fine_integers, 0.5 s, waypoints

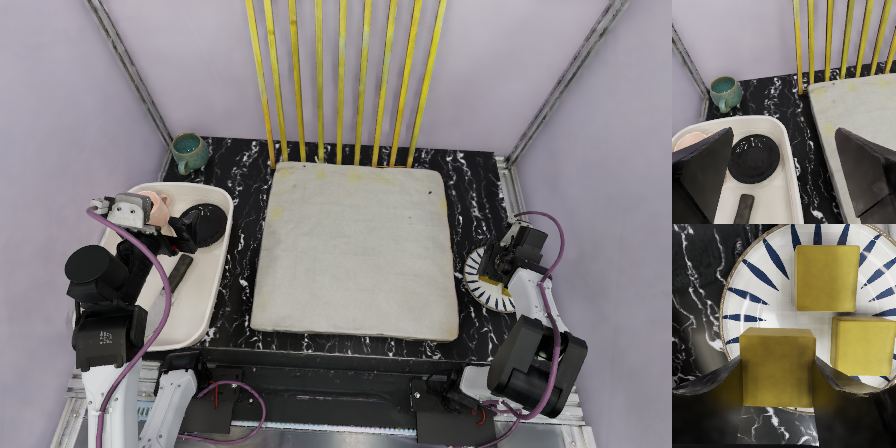R 311 -425 73, 54 -16 -83, -28 -96 0, 48. L 259 307 390, 99 -12 -2, -12 -99 -6, 87. Camera -88 -7 985, 49 1 -87, 5 -100 2
31137,-42465,7327,28912,-4134,8911,4794,25912,30658,38982,22081,-1938,21639,8720

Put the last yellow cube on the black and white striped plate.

31200,-42571,7435,28874,-4054,9204,4538,25908,30657,39001,22067,-1945,21659,8720
